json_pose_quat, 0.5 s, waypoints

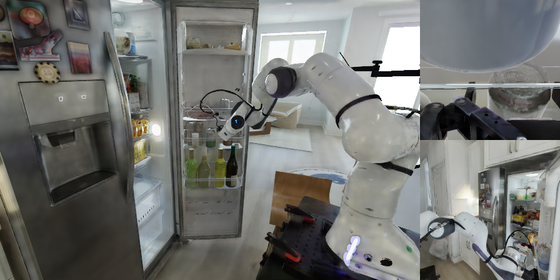R 733 -494 993, 59 -72 -37, -77 -64 0, 88. Camera 73 629 1342, 55 -78 -30, -81 -58 2
{"arm": {"position": [0.733, -0.494, 0.993], "rotation": [0.239, 0.750, -0.353, 0.507], "gripper": 0.088}}

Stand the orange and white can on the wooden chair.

{"arm": {"position": [0.734, -0.494, 0.993], "rotation": [0.239, 0.750, -0.352, 0.507]}}
